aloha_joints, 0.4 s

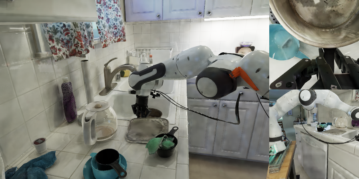R joints -6 60 -12 -58 23 117 -112, 766 -141 -89, 4 16 -99, -100 -1 -4, 20. Camera 161 569 464, 62 -70 -35, -76 -65 -5
[-0.109, 1.056, -0.211, -1.016, 0.397, 2.034, -1.962, 0.24]

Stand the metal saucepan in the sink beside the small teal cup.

[-0.090, 1.080, -0.223, -1.043, 0.385, 2.087, -1.952, 0.00]
